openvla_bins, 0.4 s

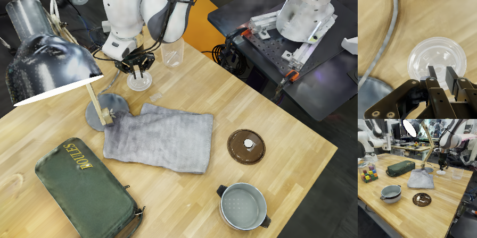R -145 -159 906, 0 45 89, 98 -20 10, 20. Camera 786, 0 -45 -89

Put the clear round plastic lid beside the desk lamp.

128 129 129 128 128 128 128
